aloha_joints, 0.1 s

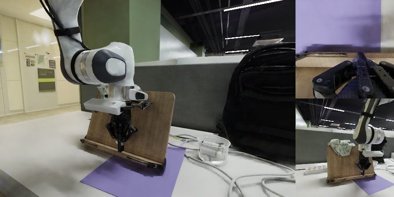R joints -4 19 1 -141 2 161 -1, 474 -26 62, -1 0 -100, 7 100 0, 0. Camera 85 -328 298, 88 45 -12, 46 -89 2
[-0.063, 0.337, 0.014, -2.462, 0.037, 2.806, -0.025, 0.00]

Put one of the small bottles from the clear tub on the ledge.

[-0.105, 0.162, 0.004, -2.514, 0.038, 2.682, -0.149, 0.42]
